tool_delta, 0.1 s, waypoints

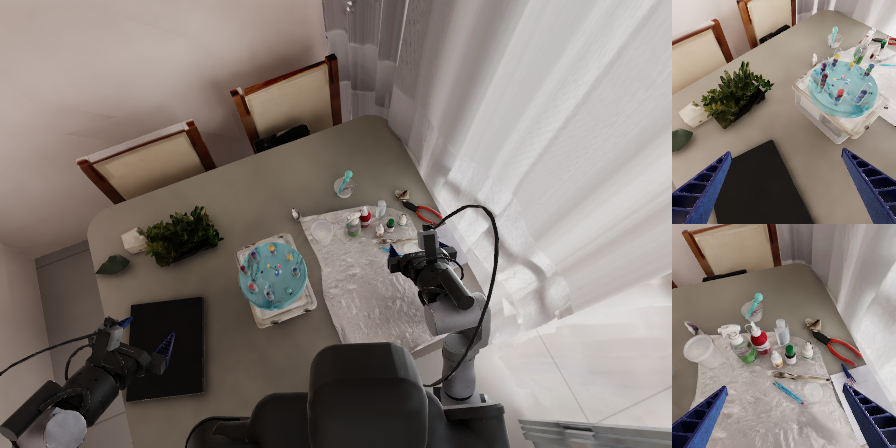R 173 1103 387, -22 56 79, 97 9 21, 103. L -424 997 158, 27 58 77, 94 0 -33, 103. Camera 1330, -2 93 37, 100 2 0

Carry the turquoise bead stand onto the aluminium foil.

R511461509511499510500
